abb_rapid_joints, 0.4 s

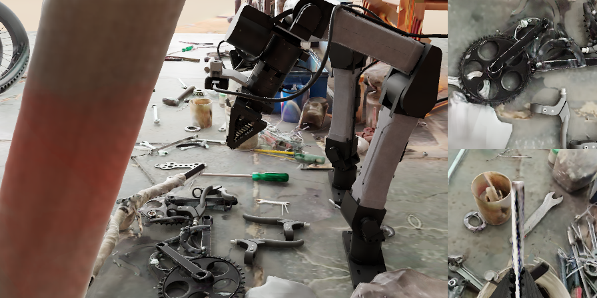R joints -37 91 83 -28 22 11, 328 -502 277, 36 -75 -55, -88 -47 5, 5. L joints 13 77 99 -84 5 10, 275 218 314, 47 2 -88, 1 -100 -1, 94. Camera 206 1013 612, 10 -92 -38, -99 -11 0
T_ROB_R: MoveAbsJ [-37.4,91.1,82.6,-27.6,21.8,11.2], vmax, fine, tool0;
T_ROB_R: g_MoveTo 4.9;
T_ROB_L: MoveAbsJ [12.5,77.0,98.6,-83.9,5.2,10.3], vmax, fine, tool0;
T_ROB_L: g_MoveTo 94.0;

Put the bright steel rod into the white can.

T_ROB_R: MoveAbsJ [-40.1,86.0,66.2,-0.3,17.7,5.8], vmax, fine, tool0;
T_ROB_R: g_MoveTo 0.0;
